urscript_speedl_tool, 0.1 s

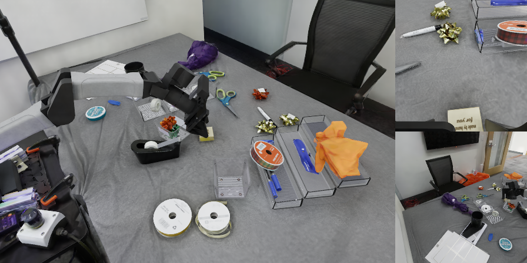R -10 587 670, 76 65 -4, -4 -1 -100, 74. Camera 624, -4 67 74, 100 6 0

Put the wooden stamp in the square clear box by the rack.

speedl(in_tool([-0.007, 0.002, 0.004, 0.00, 0.00, 0.00]), a=5)
rq_move(1)
